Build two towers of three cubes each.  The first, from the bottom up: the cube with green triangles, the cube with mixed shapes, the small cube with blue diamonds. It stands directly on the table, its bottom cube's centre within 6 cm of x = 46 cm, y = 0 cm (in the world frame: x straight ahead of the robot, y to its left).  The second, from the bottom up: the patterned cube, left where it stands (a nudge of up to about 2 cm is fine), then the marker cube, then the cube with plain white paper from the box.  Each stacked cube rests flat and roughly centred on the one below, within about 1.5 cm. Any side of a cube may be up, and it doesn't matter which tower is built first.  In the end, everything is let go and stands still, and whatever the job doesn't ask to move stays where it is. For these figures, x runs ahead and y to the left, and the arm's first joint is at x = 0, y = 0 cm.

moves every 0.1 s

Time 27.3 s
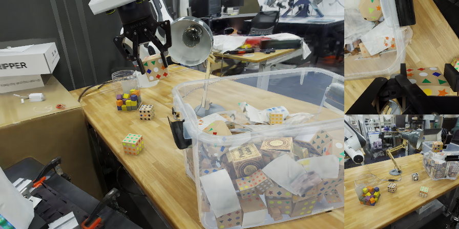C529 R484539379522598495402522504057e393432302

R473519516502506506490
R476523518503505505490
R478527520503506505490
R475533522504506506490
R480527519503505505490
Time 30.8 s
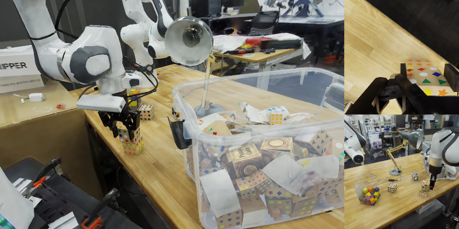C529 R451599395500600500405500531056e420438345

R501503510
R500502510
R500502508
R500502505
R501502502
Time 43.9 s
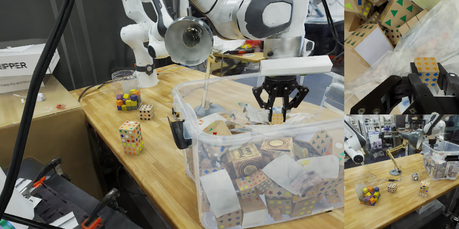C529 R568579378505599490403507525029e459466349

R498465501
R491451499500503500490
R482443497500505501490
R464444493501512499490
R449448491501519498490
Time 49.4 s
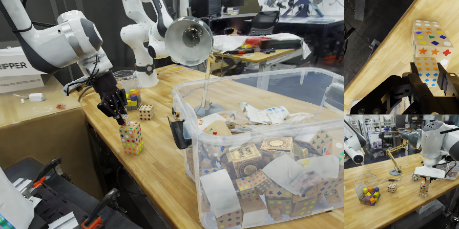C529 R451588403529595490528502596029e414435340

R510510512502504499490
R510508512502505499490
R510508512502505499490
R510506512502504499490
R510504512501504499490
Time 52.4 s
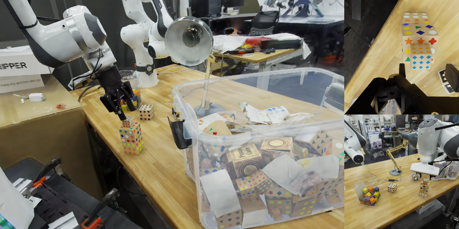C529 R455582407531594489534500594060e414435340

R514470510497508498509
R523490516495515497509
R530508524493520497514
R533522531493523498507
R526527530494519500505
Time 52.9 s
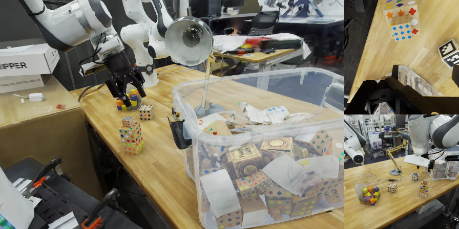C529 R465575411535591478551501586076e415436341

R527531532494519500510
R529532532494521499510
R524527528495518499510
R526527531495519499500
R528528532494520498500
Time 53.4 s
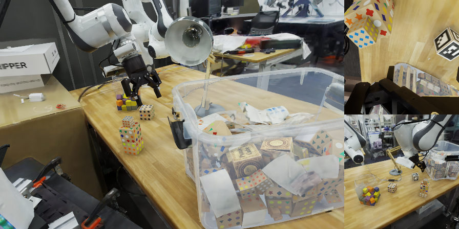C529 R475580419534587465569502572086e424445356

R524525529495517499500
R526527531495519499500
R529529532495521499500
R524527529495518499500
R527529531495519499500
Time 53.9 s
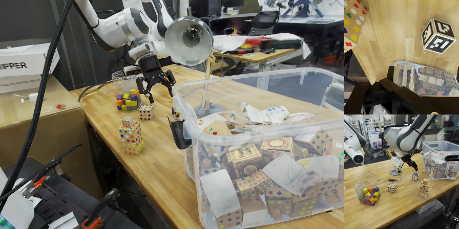C529 R486583427530583453584501555086e430457369

R528531533494521498500
R524529529496518499500
R525533529495519499500
R524536525495519499500
R520534521496516500500
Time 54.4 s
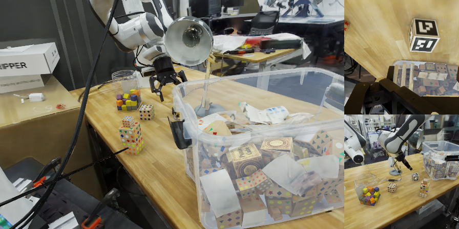C529 R495586435523578442594498534086e434474379

R515537512498511501500
R509538504499506502500
R505536498500504503500
R503532496500503504500
R502529496501502504500
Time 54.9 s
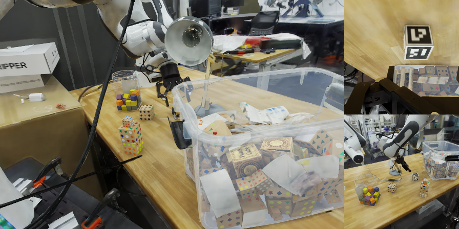C529 R499593435521576438596497529086e437484383

R501527496501502504500
R501527496502502504500
R501528496502502504500
R502530496503502504500
R501529497503502504500
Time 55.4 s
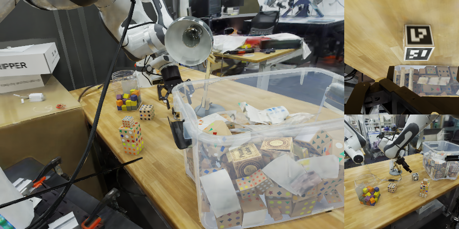C529 R500595434521575438596497529086e437485384

R500527498503502504500
R499524499503501504500
R498523500503501504500
R498522500503501504500
R498522499503501504500
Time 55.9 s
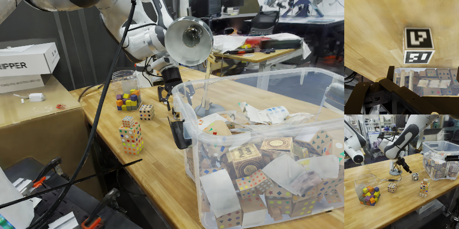C529 R500597434520576438596498528086e438486384

R499519498502501504500
R500514498501501503500
R500507499
hold
R500497503
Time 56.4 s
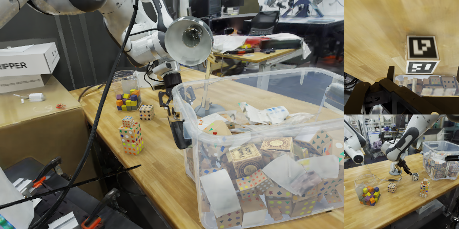C529 R500602433517577439596499526086e439488384

R500497503
R500497502
R499498501
R499498500
R498499500
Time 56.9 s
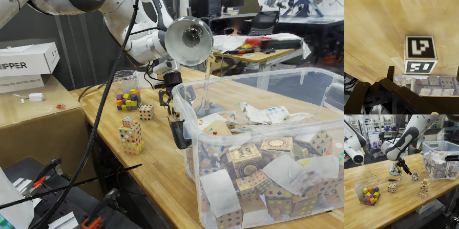C529 R500601434517578440596500527086e439488384

R498499499
R498499499
R499499499
R499499498
R499499498
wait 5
R503508493500501500500
R505516486500503500500
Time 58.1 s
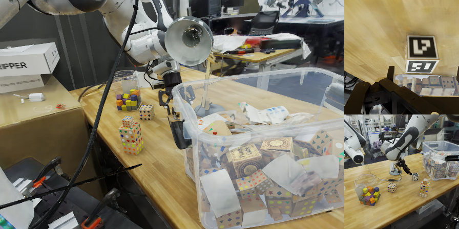C529 R500602433517577439596500527086e439488384

R507523480500504500500
R509527478501505499500
R508523484502504499500
R507521488502503498500
R505518490502502498500
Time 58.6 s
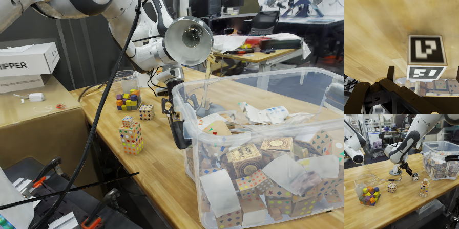C529 R502608426514576437597502524086e441490383

R504517492503501498500
R503516492503501498500
R504515492503501498500e497498501
R504514492502501498500e496498502
R504513493502501498500
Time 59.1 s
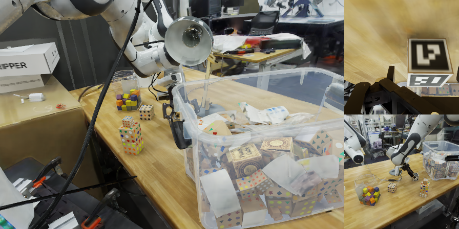C529 R503612423513577437597502523086e441491383

R503512494
R503510496
R503508497
R502506499
R502505500
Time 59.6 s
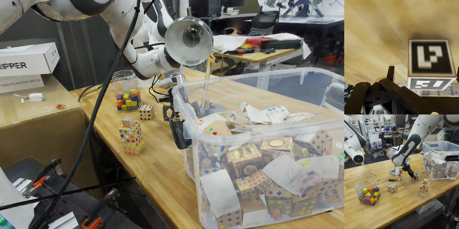C529 R503614422513577437597502523086e441491383

R502505500
R502505500
R501504499
R500502499501500499460e493498503
R500500499501500499460e493498503
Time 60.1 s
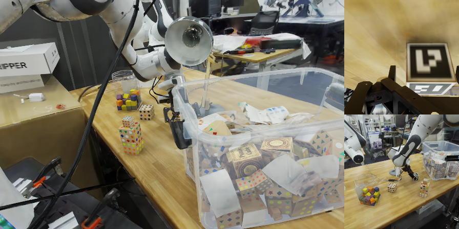C529 R504615422514578439597501523078e441491384

R499499500500500499460
R499498500500500500460
R499498500500500500460
R500498499500500501460
R501498499500500501460
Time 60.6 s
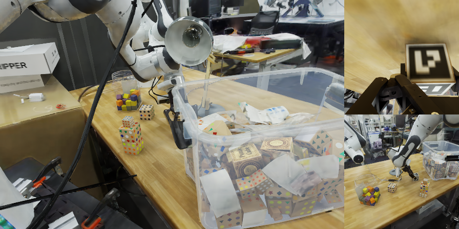C529 R504615422515577439597500523056e439491384

R500498499500500501460
hold
hold
hold
hold
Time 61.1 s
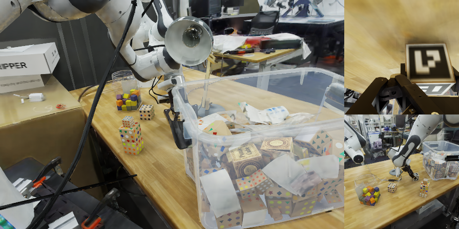C529 R504615422514578439597500523056e439491384

hold
hold
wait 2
R497485507
R495469515
R491464519500496500490
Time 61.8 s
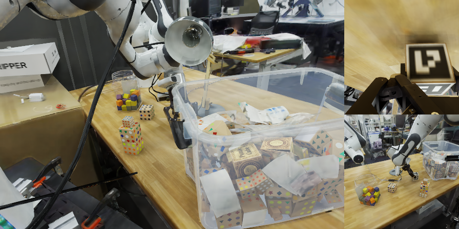C529 R503611424514578439597500523056e438489384

R486465522499491500490
R482474520499483500490
R481482516498478499490
R481488514498474498490
R481491514499472498490
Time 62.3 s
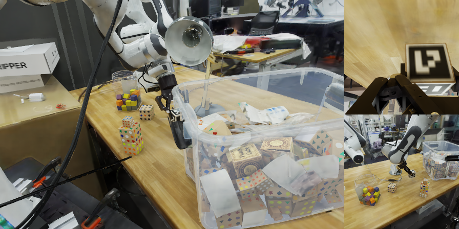C529 R497603432526578444590501544056e432481384

R481492514499471498490
R480491515500470498490
R480490515500470499490
R480489516500470499490
R480488516500470499490e478473491
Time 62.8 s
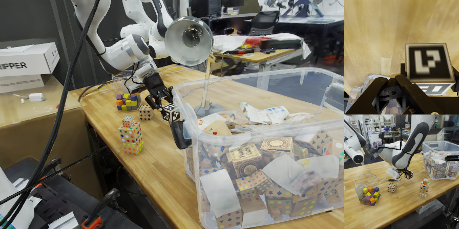C529 R489601438545578457569501573056e425472382

R481488517500470499490e478474490
R481487517500470498490
R482487517500470498490
R483487517500471498490
R483487517500471499490
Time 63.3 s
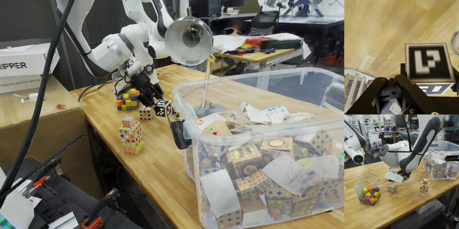C529 R481598445557578476538501592056e418464379

R483486518501471499490
R483485519501470498490
R482484520501470498490
R481483520500470498490
R480483521500470499490
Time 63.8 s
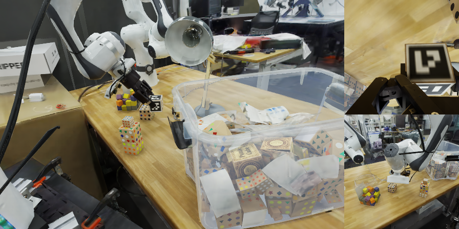C529 R473595451562579498503500600056e415458375

R481483521500470498490
R481482522500471498490
R482482521500471498490
R481482522501471498490
R482482522501470498490
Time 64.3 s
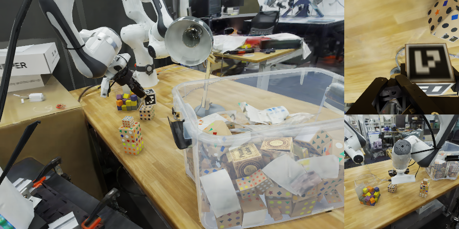C529 R465590458558579521467499594056e414453371

R482483522500470498490
R482483522500471498490
R485486521500471498490
R487490521501471498490
R494502521501479498490
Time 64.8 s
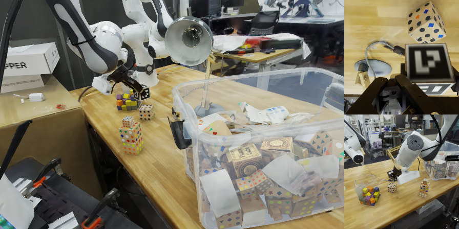C529 R458586463547579540435500576056e414452369

R501513523502488499490
R505523523502495499490
R506529523502498500490
R505530522
R505525521
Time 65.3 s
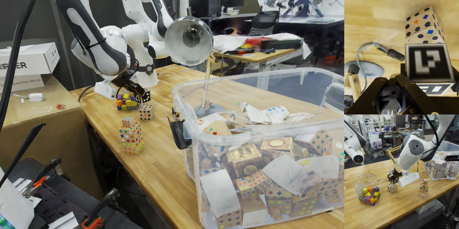C529 R458592465545579542431501572056e415455372

R505520519
R505517518503499500490
R504515517503499500490
R504514516
R504513516
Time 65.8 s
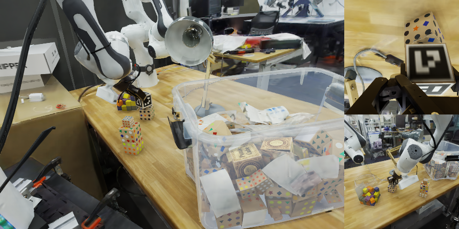C529 R459597465544579542431501572056e417459375

R504512515
R504511515
R504511515
R504509515
R504507515
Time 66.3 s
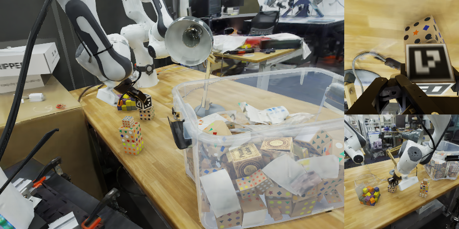C529 R459599466544579542431500572056e417460376

R504505515503499499490
R504505515503499499490
R504504514
R504505514
R504505512
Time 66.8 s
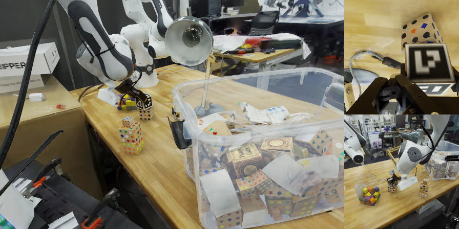C529 R459599468544579544430499571056e418461377

R503504509
R502503505
R501500502
hold
R500498499
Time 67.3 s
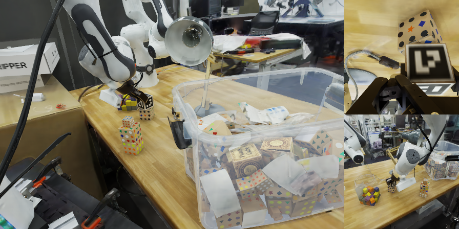C529 R460601470544578545430499571056e418463378

R500498498
R500498498
R500498498
R500498498
R500498498
R500498498
R500498498
R500498498499500499531
R499498498499500499531
R499498498499500499531
R499499498499500500524
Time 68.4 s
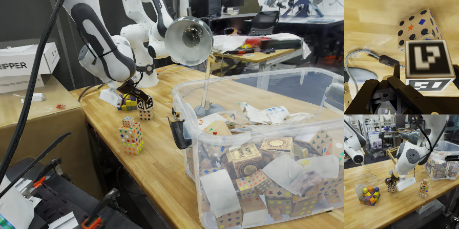C529 R460600470544578545430499571076e418462378

R491486490499500500515
R483474482499500500506
R477461476
R475453471
R484451461498504502500
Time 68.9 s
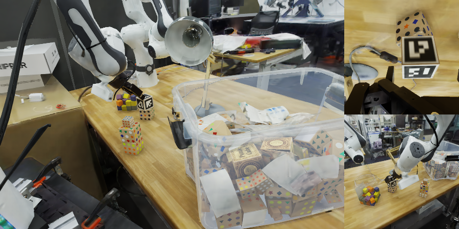C529 R453591465544578545430498571088e415454371

R494452452497508505500
R507459449496511507500
R513466449496512509500
R515471452497512511500
R510480466498509509500
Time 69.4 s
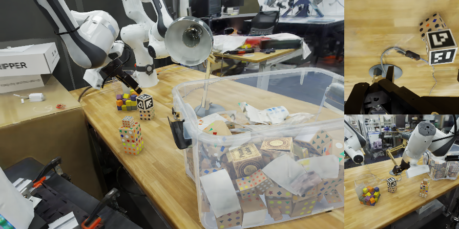C529 R457578448543583534442497582088e413442355

R511480468498508509500
R512479468498509510500
R515477465498511511500
R512479474499508508500
R512477473500508508500
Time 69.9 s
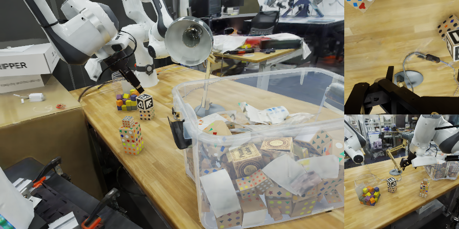C529 R462572436537589525454494589088e414436343

R513476470499509508500
R517474466498511509500
R514477474499508506500
R514475474499509506500
R515475471498510507500
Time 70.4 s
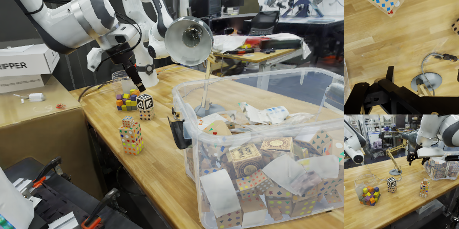C529 R467566424530594518467493594088e412433332

R518472468498512509500
R516475477499509507500
R518474475500509507500
R519474473499510507500
R522472468499512508500
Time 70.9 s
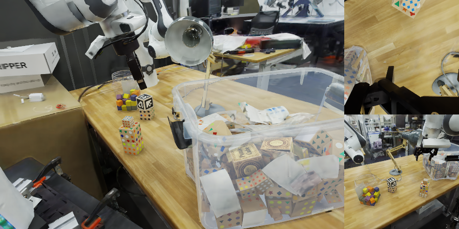C529 R471559411522597509481495598088e410431321

R519475477500509506500
R521474477500510507500
R523474476500511508500
R527471472499513509500
R525475482500510506500
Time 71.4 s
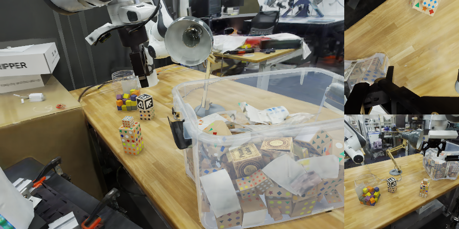C529 R476553399512599504496497600088e408431312

R528474482500510506500
R531476481499512507500
R535475478499513508500
R543476477499515506500
R547477477499517503500
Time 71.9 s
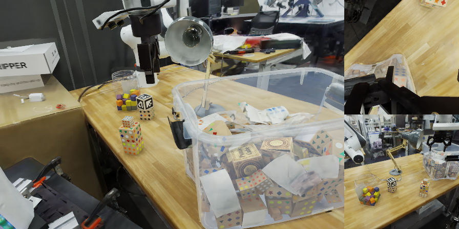C529 R484547388502600500511500599088e409431309

R545480481499517501500
R548483483499518498492
R552487484498521496492
R552489486498521495495
R556492486497521495495
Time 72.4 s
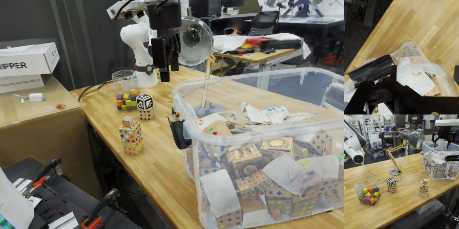C529 R496544379502600499531500595079e410431310

R560494486496522494495
R561495487496521494500
R563497488496521493492
R565499489496522493492
R564500490496521493494
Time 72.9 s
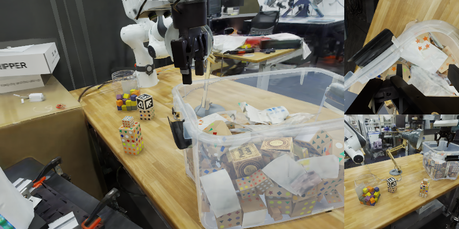C529 R511544372505600495552502586066e414431316

R566502491498521492500
R568504493500520491500
R565504494501519490500
R566506494505516488500
R567507494508514485500
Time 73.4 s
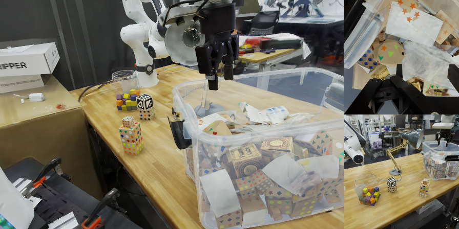C529 R527547367511599496567496574066e421433324

R562507494509511485500
R562508492511510485500
R561510492512508484500
R557510491511507485500
R558512489510507484500
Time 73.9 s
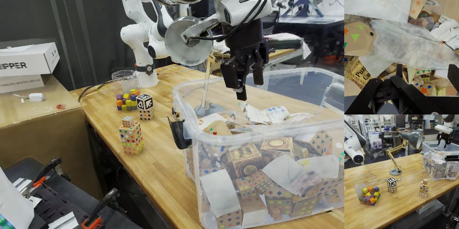C529 R543551364526596509574475563066e427436329

R559513490511507483500
R556512492510506484500
R556516491509507484500
R558517492510507483500
R556515494509507485500
